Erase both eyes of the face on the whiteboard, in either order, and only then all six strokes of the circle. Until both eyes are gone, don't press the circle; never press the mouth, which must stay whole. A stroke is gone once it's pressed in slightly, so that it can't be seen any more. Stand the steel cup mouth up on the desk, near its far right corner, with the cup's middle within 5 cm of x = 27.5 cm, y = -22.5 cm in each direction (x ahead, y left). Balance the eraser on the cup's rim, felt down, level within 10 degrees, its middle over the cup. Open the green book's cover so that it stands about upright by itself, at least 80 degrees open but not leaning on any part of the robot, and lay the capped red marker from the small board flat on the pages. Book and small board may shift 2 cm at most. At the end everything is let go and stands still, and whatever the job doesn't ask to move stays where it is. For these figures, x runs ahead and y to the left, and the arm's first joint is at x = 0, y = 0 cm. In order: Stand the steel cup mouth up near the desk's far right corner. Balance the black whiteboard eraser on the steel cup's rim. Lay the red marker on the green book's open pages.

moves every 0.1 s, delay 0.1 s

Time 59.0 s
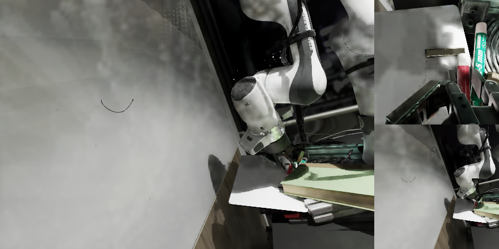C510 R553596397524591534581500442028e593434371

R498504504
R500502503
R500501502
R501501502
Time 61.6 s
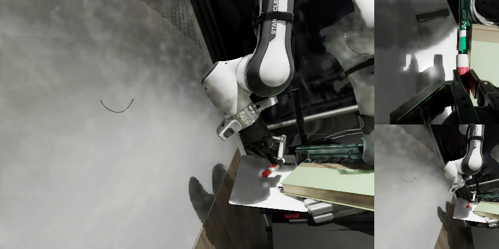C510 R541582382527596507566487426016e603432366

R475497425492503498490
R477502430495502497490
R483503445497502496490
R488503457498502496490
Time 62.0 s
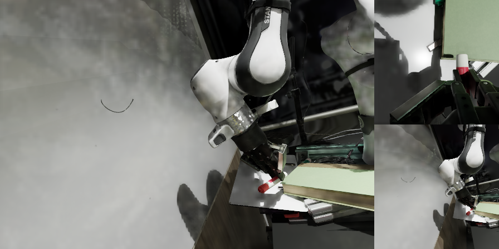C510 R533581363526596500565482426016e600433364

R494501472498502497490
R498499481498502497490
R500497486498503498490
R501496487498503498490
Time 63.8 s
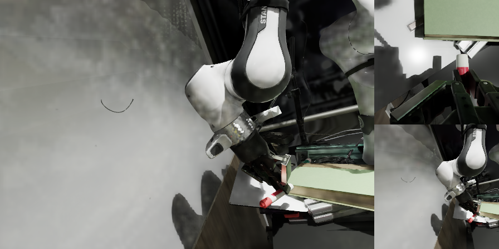C510 R531585354526596494560478423016e594434363

R516522514497499506490
R512514513499498504490
R508508511499498504490
R505504509499498503490
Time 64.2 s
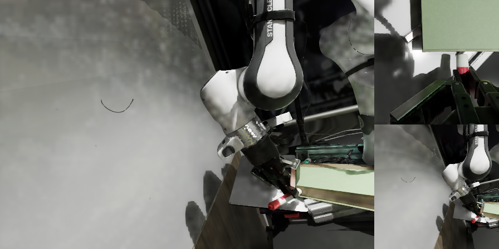C510 R535589356524597492560478423016e593434363

R503502508499498503490
R503500509499498503490
R503498509499498503490
R505495510499498503490
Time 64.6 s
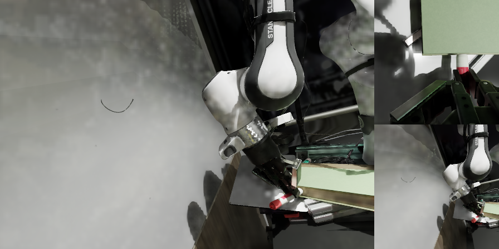C510 R536590357524597491560478423016e593434363

R506492510500497503490
R508488511500497503490
R510484512500497503490
R513478514500496502490
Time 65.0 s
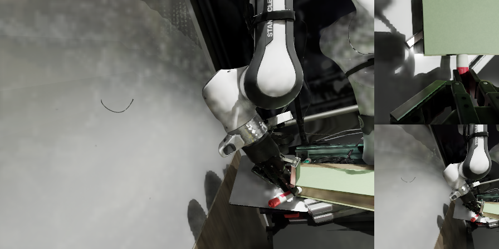C510 R536589357524597491559478423016e595433364

R515474517500496501490
R519470522502491498490
R523467527505487495490
R528466533507484492490
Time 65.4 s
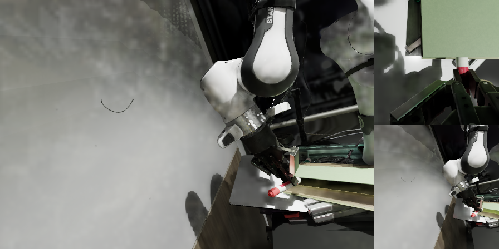C510 R539583360526596491561476424016e603432364

R529466536508482490490
R530470539509480489490
R531475540510480489490
R532482540511480489490
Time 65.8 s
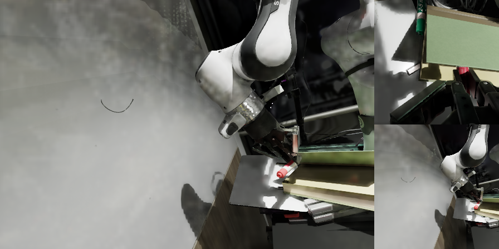C510 R548574367538592502569473432016e612432364

R533488539511481489490
R529493535509483491490
R526498531508485493490
R519500525506488496490
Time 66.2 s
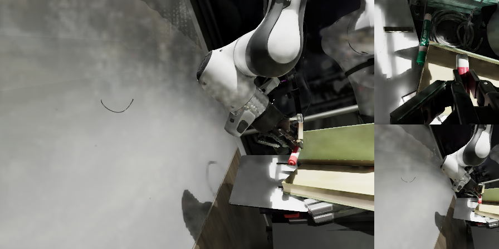C510 R557571377548586519575471441016e614432363

R514500520504491497490
R509499515503493499490
R506498512502494500490
R504498511501495501490
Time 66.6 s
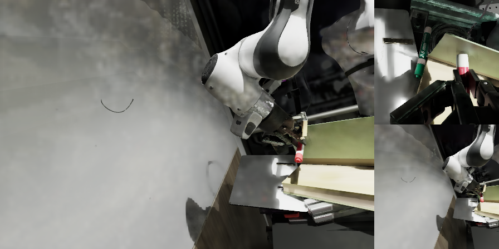C510 R560571379550584523576470443016e614432363

R503498511501495501490
R503498511501495501490
R503498511501495501490
R503499508501496501490
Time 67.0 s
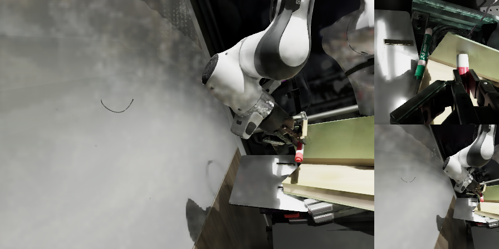C510 R560571380550583524577470444016e615432363

R502499505
R500500502
hold
R498501500
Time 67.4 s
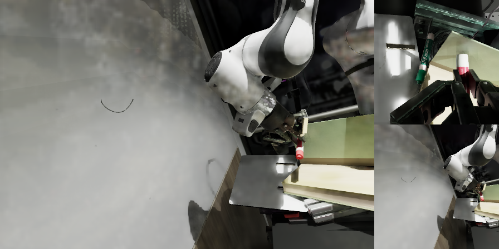C510 R561570382549583526579471446016e617432362

R498502499
R498502499
R498502499
R498502499
R499502499
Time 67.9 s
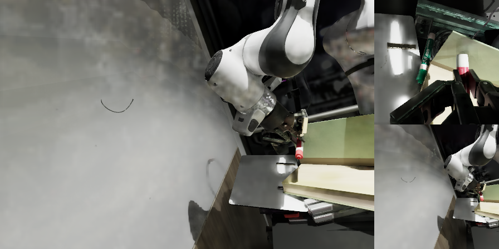C510 R561570382548584526579471446016e618432362

hold
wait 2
R498504498499498500490
R496505496498496501490
R494513493496493503490
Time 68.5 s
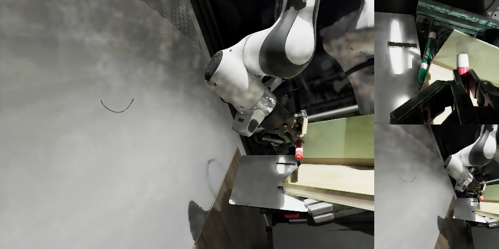C510 R561571382547584526580472447016e617432362

R492519491495490504490
R494529490492490505490
R496536490491491506490
R499537492491494504490
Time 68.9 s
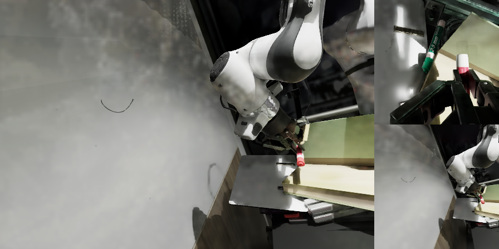C510 R558577379540588524585473455016e615432362

R502535496492497503490
R503528499495499501490
R502521501497500500490
R502514502
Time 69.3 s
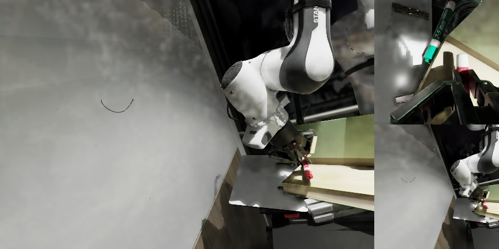C510 R558586377536591519588474461016e608432363

R501509503
R500505503
R499503503
R499501503
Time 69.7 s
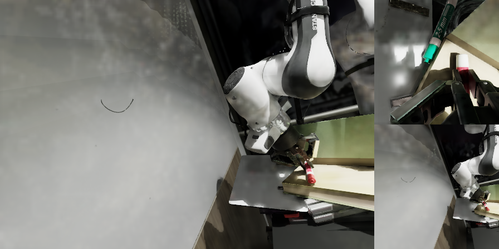C510 R559589377536591518588473461016e604432364

R499500503
R499500503
R499500503
R499500503
hold
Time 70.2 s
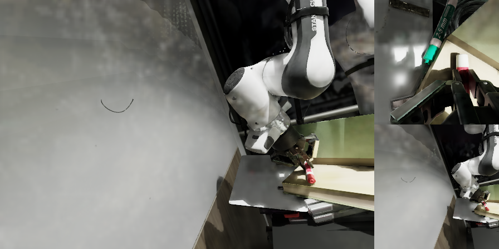C510 R559589378536591518588473461016e604432364

hold
hold
hold
hold
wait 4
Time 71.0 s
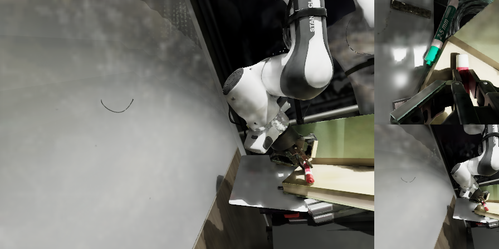C510 R559589378536591518588473461016e604432365

hold
R500499499500500500514
R500499499500500500512
R500498499500500500512
R501498499
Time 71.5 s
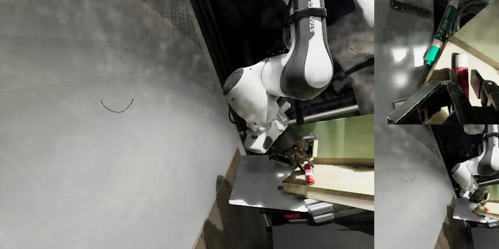C510 R559589378536591518588473461026e603432365

R500495499
R499493498
R495485496
R492477494
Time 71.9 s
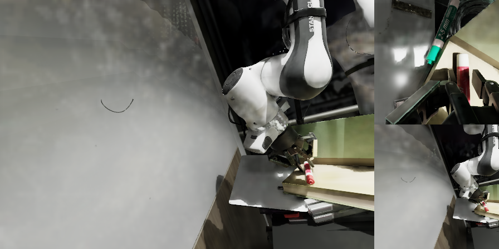C510 R558589378536591519588473461028e604432364

R483466489
R476457484
R470452479501501500540
R467450476503501499540
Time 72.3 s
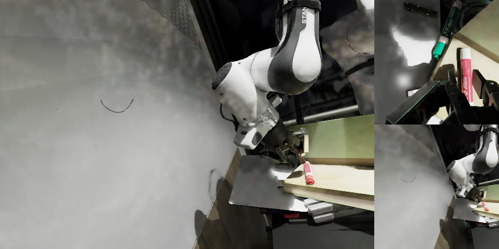C510 R552582377536591520588474460030e607432364

R469453475510503497540
R472458475516506495540
R477464475523508493540
R478469478528509492531
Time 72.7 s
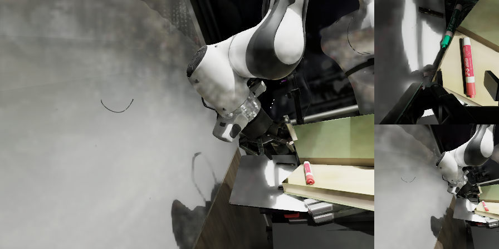C510 R542568372538588529586478454063e608432362

R478474481532510491522
R477476482533511490513
R477480482530511490500
R478482483528510490500
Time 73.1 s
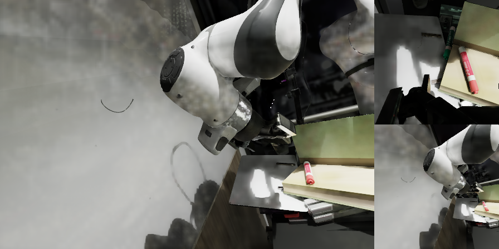C510 R537558368546573551580490441089e596434359

R482488486521508492500
R486491488515506493500
R492495491509503495500
R497496493505502496500
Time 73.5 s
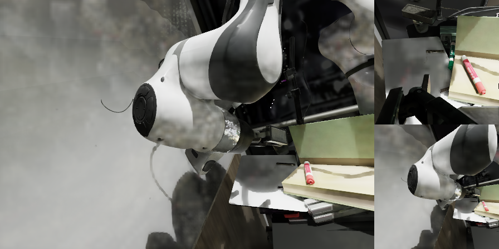C510 R531555365554558561575500434089e580438357

R501496494502501497500
R503496495
R504496495
R504496495
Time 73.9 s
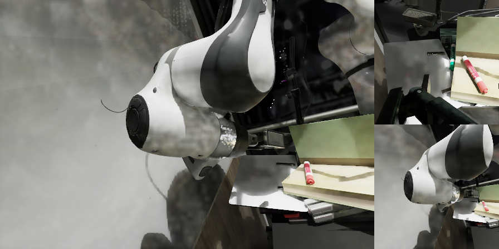C510 R530554365556555562574501433089e577440356

R503497495
R502499496
R502500497
R502501498
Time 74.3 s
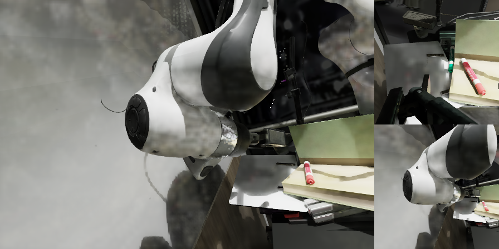C510 R531553364556554563575501433089e577440356

R502501498
R501501498
hold
hold
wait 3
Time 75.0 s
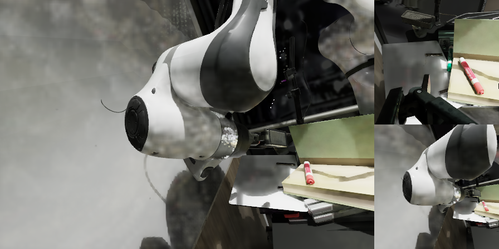C510 R531554363556554562574500433089e576440356

hold
hold
hold
hold
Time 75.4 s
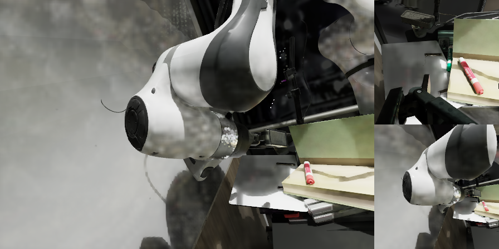C510 R531554363557554562574500433089e576440356

hold
hold
hold
hold
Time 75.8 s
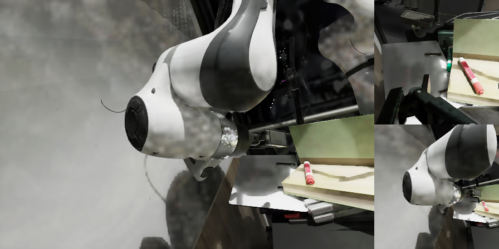C510 R531554363557554562574500433089e576440356

hold
hold
hold
hold
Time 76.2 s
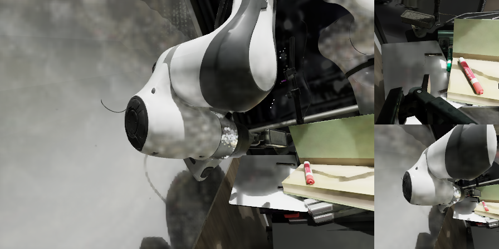C510 R531554363557554562574499433089e576440356

done
